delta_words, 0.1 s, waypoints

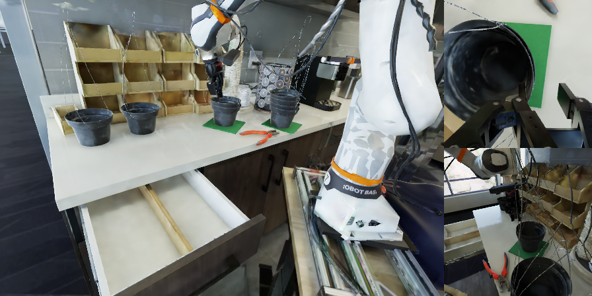R 8 242 930, 25 96 14, -28 21 -94, 40. Camera 396, 4 47 88, 100 -9 0

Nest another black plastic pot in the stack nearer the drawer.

R left 55 up 25 near 65 tipaway 2 ccw 14 close 1
